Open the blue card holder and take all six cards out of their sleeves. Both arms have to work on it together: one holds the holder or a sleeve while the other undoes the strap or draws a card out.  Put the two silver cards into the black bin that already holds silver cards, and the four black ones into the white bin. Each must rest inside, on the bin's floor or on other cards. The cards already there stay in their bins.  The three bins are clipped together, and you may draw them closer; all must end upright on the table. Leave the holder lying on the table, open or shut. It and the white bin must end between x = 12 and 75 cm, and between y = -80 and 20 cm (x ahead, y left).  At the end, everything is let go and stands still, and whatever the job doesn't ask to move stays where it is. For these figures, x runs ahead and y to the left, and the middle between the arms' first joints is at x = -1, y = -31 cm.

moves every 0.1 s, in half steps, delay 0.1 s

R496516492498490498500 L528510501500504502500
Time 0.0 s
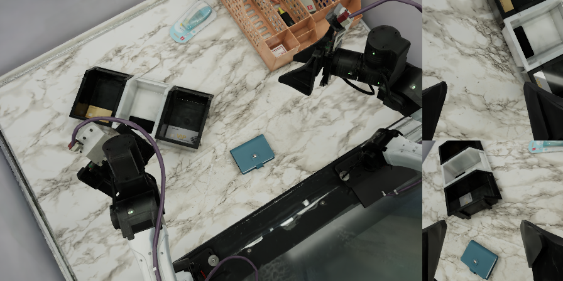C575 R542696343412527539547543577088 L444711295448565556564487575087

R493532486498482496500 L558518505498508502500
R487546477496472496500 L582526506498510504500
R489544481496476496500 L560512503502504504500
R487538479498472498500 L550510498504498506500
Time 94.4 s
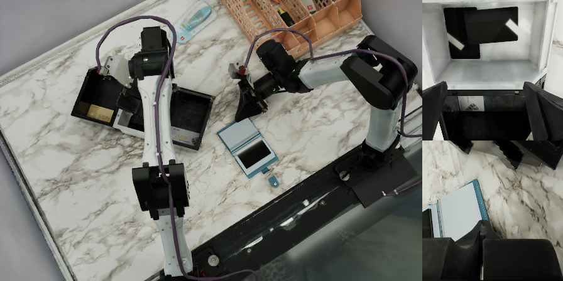C575 R517760333419536454476551583000 L460737336460591510532504595087

R506514500500502494500 L599484483512530497500
R506514500500502494500 L568488495512522497500
R506514500500502494500 L568500495510522496500
R506514500500502494500 L575508489508524496500
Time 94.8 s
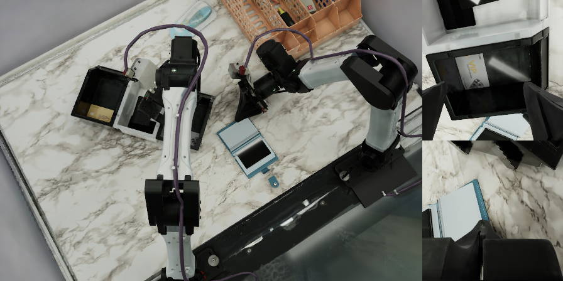C575 R517760333419536454476551583000 L473734332462591517544502590087

R506514500500502494500 L591510480506528496500
R506514500500502494500 L579502488508524496500
R506514500500502494500 L579500490510524494500
R506514500500502494500 L577506488508522494500
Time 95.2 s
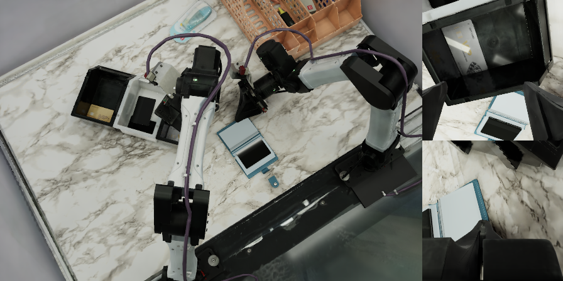C575 R517760333419536454476551583000 L484735329464591522554501584087

R506514500500502494500 L587516478506524494500
R506514500500502494500 L573512485506520494500
R506514500500502494500 L579518484506520494500
R506514500500502494500 L577520486508516494500
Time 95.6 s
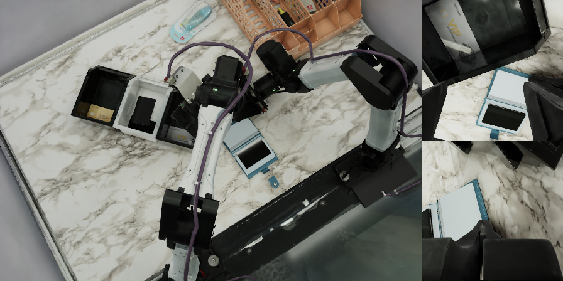C575 R517760333419536454476551583000 L495737326467591527563500578087

R506514500500502494500 L585528478508516494500
R506514500500502494500 L571520485506512494500
R506514500500502494500 L573522485508512494500
R506514500500502494500 L571524487508510494500
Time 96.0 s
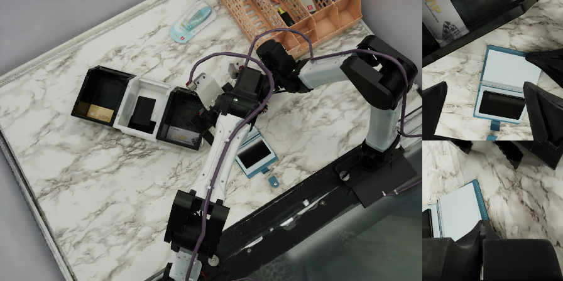C575 R517760333419536454476551583000 L506740322470591530570500571087

R506514500500502494500 L579536480508512496500
R506514500500502494500 L565528483506510496500
R506514500500502494500 L557536489508508496500
R506514500500502494500 L538542496506504496500
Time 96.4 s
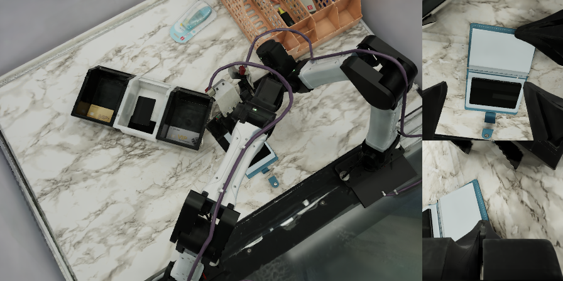C575 R517761333419536454476551583000 L516744319473590533575498566087

R506516500500502494500 L530550495506502496500
R506516500500502494500 L528546497
R506516500500502494500 L526546497
R506516500500502494500 L520542501
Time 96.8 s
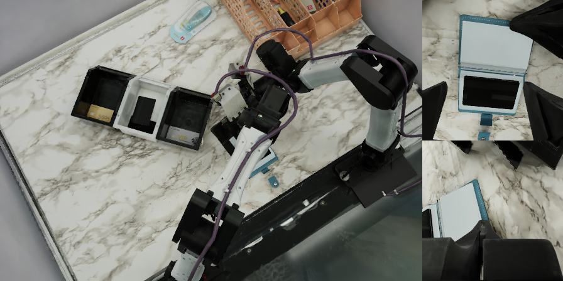C575 R517761333419536454476551583000 L519748318474590535576496565087

R506516500500502494500 L512544501
R506516500500502494500 L508544500
R506516500500502494500 L508546498
R506516500500502494500 L506550496
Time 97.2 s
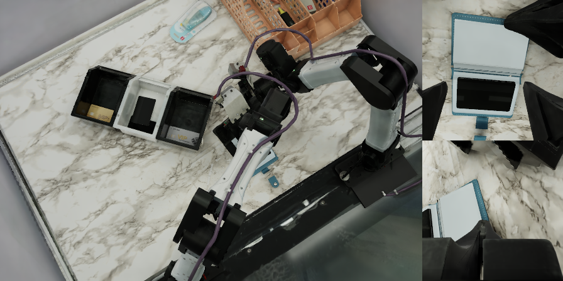C575 R517761333419536454476551583000 L520750318475589537576494565087

R506516500500502494500 L506550496
R506516500500502494500 L506546494
R506516500500502494500 L506540494
R506516500500502494500 L506536494
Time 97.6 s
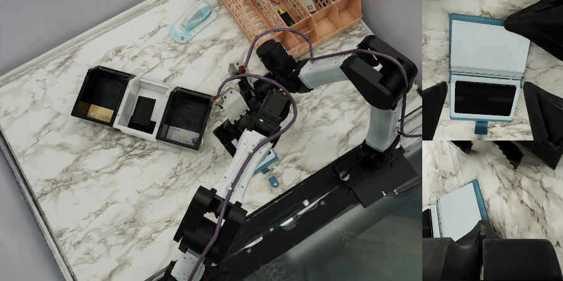C575 R517761333419536454476551583000 L520752319475589537576494565087

R506516500500502494500 L506534494
R506516500500502494500 L504534492
R506516500500502494500 L504530492
R506516500500502494500 L504518494
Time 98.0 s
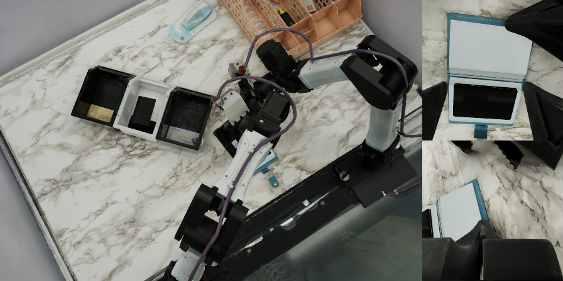C575 R517761333419536454476551583000 L520755318475590537576495565087

R506516500500502494500 L504504500
R506516500500502494500 L502498502
R506516500500502494500
R506516500500502494500
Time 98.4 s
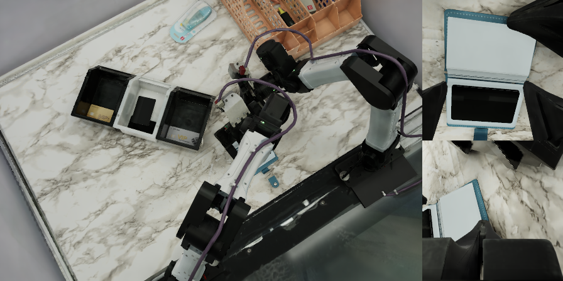C575 R517761333419536454476551583000 L521757318475590536576495565087

R506516500500502494500
R506516500500502494500
R506516500500502494500 L502502496498504502500
R506516500500502494500 L504506494498508504500
R506516500500502494500 L508510492496512504500
R506516500500502494500 L508514490496516506500
R506516500500502494500 L506512494496514506500
R506516500500502494500 L502512496496510504500
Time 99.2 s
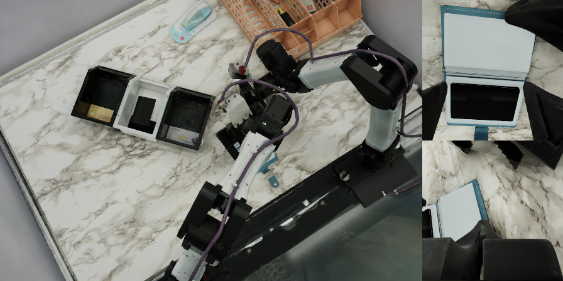C575 R517761333419536454476551583000 L522757317475590537578496563087

R506516500500502494500 L500508500498506504500
R506516500500502494500 L500506500498506502500
R506516500500502494500 L500504500498506502500
R506516500500502494500 L500504500498506502500
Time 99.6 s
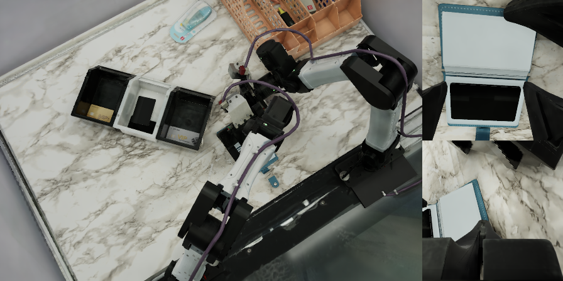C575 R517761333419536454476551583000 L522758317475590537579496561087

R506516500500502494500 L500506500
R506516500500502494500 L500504500
R506516500500502494500
R506514500500502494500
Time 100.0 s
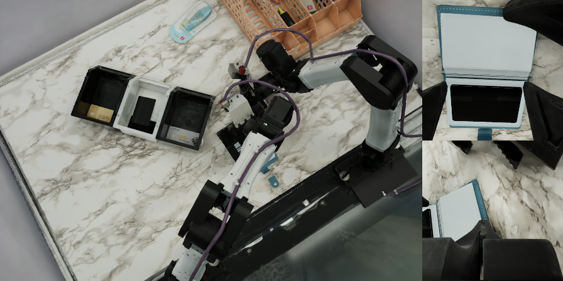C575 R517761333419536454476551583000 L522759317475590537580498560087

R506514500500502494500
R506516500500502494500
R506516500500502494500
R506516500500502494500 L502500500
R506516500500502494500 L504502500
R506516500500502494500 L504506498
R506514500500502494500 L504508498
R506516500500502494500 L504512498
R506516500500502494500 L504514496
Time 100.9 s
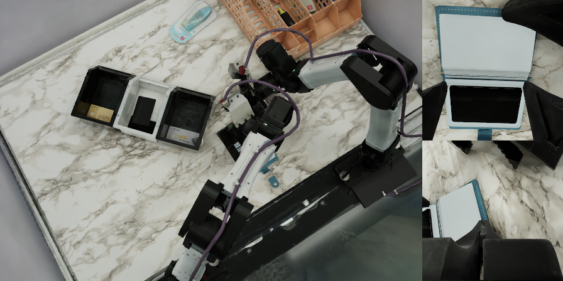C575 R517761333419536454476551583000 L522759317475590537580498559087

R506516500500502494500 L504512496
R506516500500502494500 L502510496
R506516500500502494500 L504506498
R506514500500502494500 L502504498
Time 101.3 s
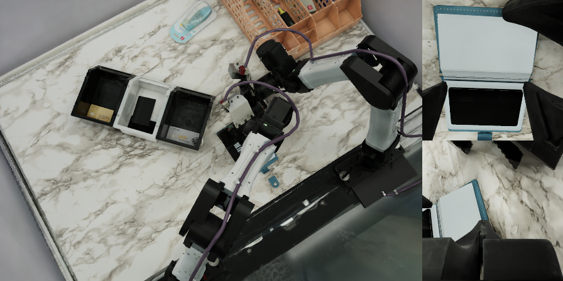C575 R517761333419536455476551583000 L522760317475590537580498559087

R506516500500502494500 L502504496
R506514500500502494500 L502504496
R506514500500502494500 L502504496
R506514500500502494500 L502502498
R506516500500502494500
R506514500500502494500
R506516500500502494500
R506514500500502494500
R506516500500502494500
R506514500500502494500 L504500498
R506514500500502494500 L506500496
R506514500500502494500 L508502494498502502500
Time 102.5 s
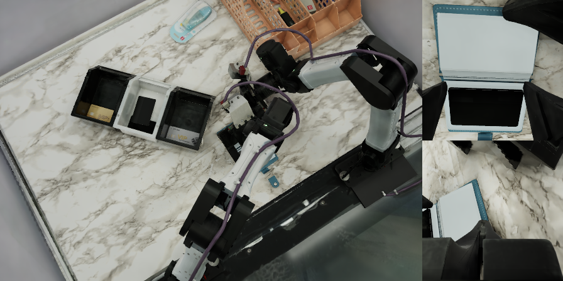C575 R517761333419536455476551583000 L522760317475590537581498559087

R506514500500502494500 L510502492498506504500
R506514500500502494500 L510502492496510504500
R506516500500502494500 L510502490494514504500
R506514500500502494500 L510502490494512502500
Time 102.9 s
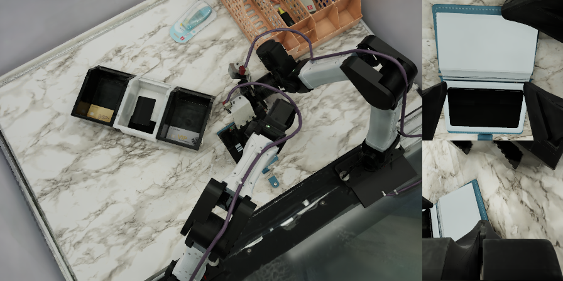C575 R517761333419536455476551583000 L523761317473589538581499558087

R506516500500502494500 L510500492494510500500
R506514500500502494500 L510500492494508500500
R506516500500502494500 L510500492494508500500
R506514500500502494500 L508500492494508500500
R506514500500502494500 L508500492494506500500
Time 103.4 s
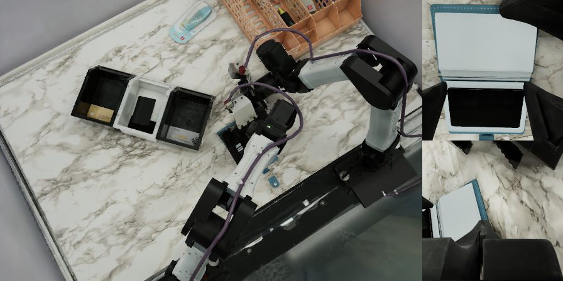C575 R517761333419536455476551583000 L523761316473589538582500557087

R506514500500502494500 L508500492494506498500
R506514500500502494500 L506498494496506498500
R506514500500502494500 L506498494
R506514500500502494500 L506498496
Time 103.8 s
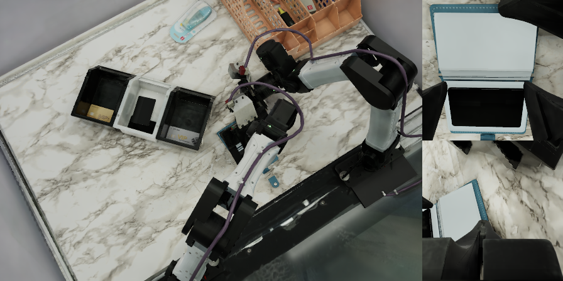C575 R517761333419536455476551583000 L523761316473589538583502555086

R506514500500502494500 L506500496
R506514500500502494500 L506500496
R506514500500502494500 L504500496
R506516500500502494500 L504500496
R506514500500502494500 L504500496
R506514500500502494500 L504500496
R506514500500502494500 L504500496
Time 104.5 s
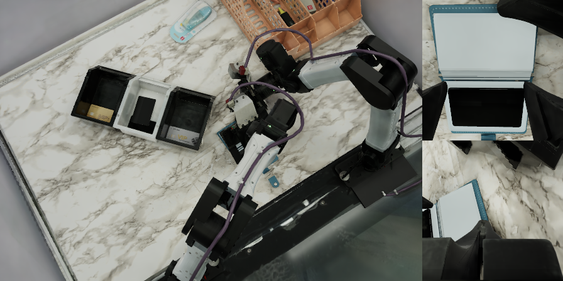C575 R517761333419536455476551583000 L523761316473589538584502555086

R506514500500502494500 L504500496
R506514500500502494500 L504500496498500498492
R506514500500502494500 L504500496498500498492
R506514500500502494500 L504500496498500498494
R506514500500502494500 L502500496498500498495
R506514500500502494500 L502500496498500498495
R506514500500502494500 L502500496498500498495
R506514500500502494500 L502500496498500498505
R506514500500502494500 L502500496
R506514500500502494500 L502500496
R506514500500502494500 L502500496
R506514500500502494500 L502500496
R506514500500502494500 L502500496
R506514500500502494500 L502500496
R506514500500502494500 L502500496
R506514500500502494500 L502500496
R506514500500502494500 L502500496
R506514500500502494500 L502500496
R506514500500502494500 L502500496
R506514500500502494500 L502500496
R506514500500502494500 L502500496
R506514500500502494500 L502500496
R506514500500502494500 L500496502502500500500
R506514500500502494500 L496492506504500502500
R506514500500502494500 L491490512508500504500
R506514500500502494500 L489488516512500507500
R506514500500502494500 L487486519512500509500
R506514500500502494500 L485484523516500511500
R506514500500502494500 L481482527519500513500
R506514500500502494500 L479480531521500515500
R506514500500502494500 L479480531521500515500
R506514500500502494500 L479480531521498513500
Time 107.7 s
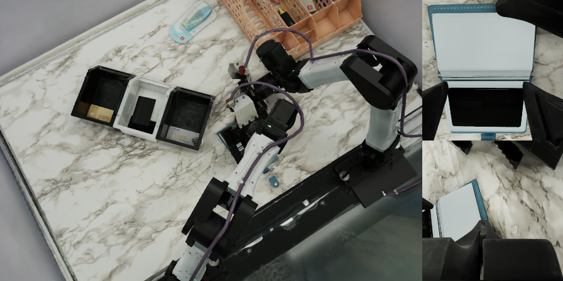C575 R517761333419536454476551583000 L523761316474589538584502554084

R506514500500502494500 L479480531521498513500
R506514500500502494500 L479480531521498513500
R506514500500502494500 L479480531521498513500
R506514500500502494500 L479480531521498513500
R506514500500502494500 L481482529519498513500
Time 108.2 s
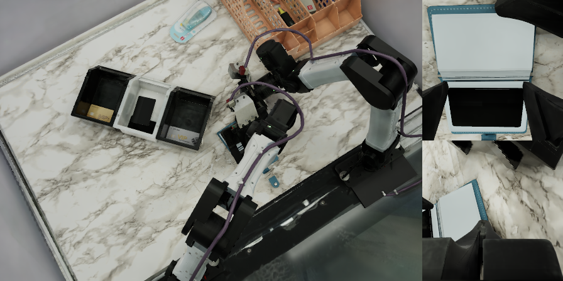C575 R517761333419536454476551583000 L523761316474589539585502553084

R506514500500502494500 L483482527518496511500
R506514500500502494500 L483482527516496511500
R506514500500502494500 L483484525516496509500
R506514500500502494500 L483484525514494509500
